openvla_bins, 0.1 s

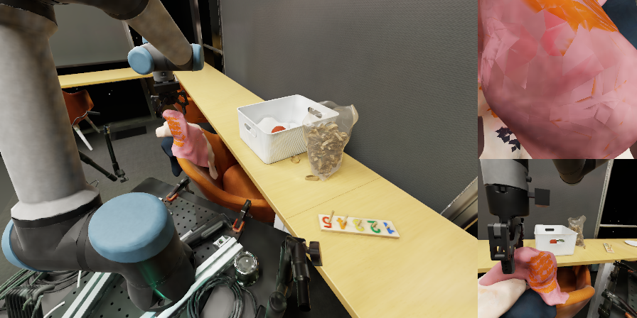R -289 -194 854, 3 78 63, -92 27 -30, 85. Camera 536, -3 -79 -61

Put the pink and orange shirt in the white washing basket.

128 129 128 128 128 128 135
